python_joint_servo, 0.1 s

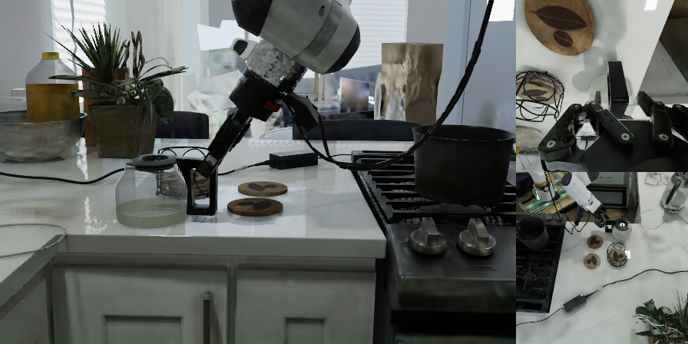R joints -4 15 8 -112 40 148 -72, 697 89 92, 39 39 -84, -69 72 1, 60. Camera -112 653 295, 75 -62 -21, -64 -77 1
arm.servo_j([-0.072, 0.258, 0.135, -1.963, 0.701, 2.584, -1.254])
arm.gripper.move(0.060)

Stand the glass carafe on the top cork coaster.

arm.servo_j([-0.071, 0.302, 0.155, -1.941, 0.743, 2.639, -1.288])
